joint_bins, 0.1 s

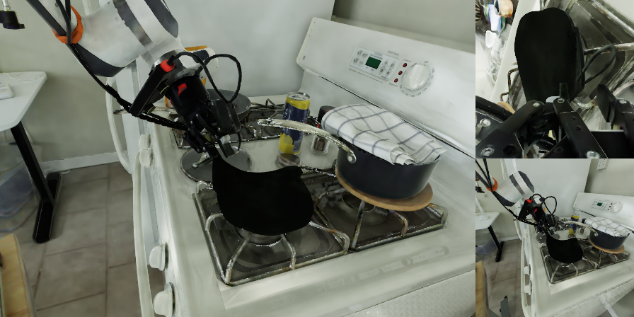R joints -13 11 37 -126 -56 102 41, 499 7 76, 7 -78 -62, -21 59 -78, 35. Camera 229 -367 366, 54 65 -54, 79 -61 5

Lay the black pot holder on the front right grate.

129 124 130 130 132 124 124 99
